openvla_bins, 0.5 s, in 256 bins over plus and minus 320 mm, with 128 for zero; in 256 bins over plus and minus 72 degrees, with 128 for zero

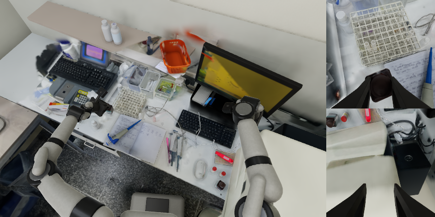R 366 72 787, 31 56 76, 53 -77 35, 36. L -321 -17 1072, 39 -8 92, 79 54 -29, 26. Camera 1128, 1 -48 -88

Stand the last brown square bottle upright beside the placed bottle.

128 128 128 128 128 128 103 152 127 129 129 136 138 0
